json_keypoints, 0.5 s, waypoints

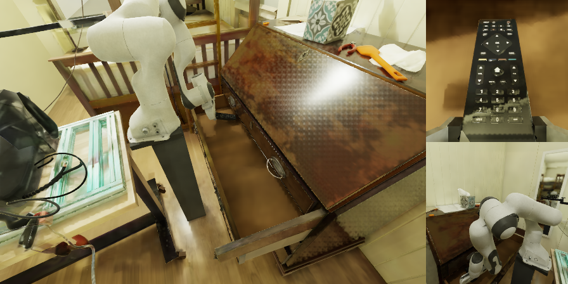R 301 274 79, 25 -11 -96, -29 -96 3, 55. Camera 64 -644 772, 15 70 -70, 95 -30 -9
{"arm": {"points": [271.2, 287.4, 194.5, 312.2, 309.7, 77.8, 290.6, 238.4, 80.4]}}

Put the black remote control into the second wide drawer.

{"arm": {"points": [283.0, 288.0, 152.6, 319.5, 294.6, 37.3, 309.7, 262.2, 37.3]}}
